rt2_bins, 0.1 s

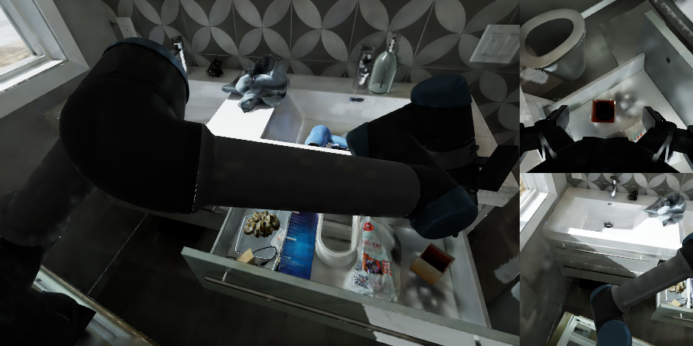R 424 -786 15, -13 -47 -87, -86 50 -14, 85. Camera 18 -502 480, 66 25 -71, 29 -95 -6

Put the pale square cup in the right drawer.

1 128 128 128 128 128 128 0
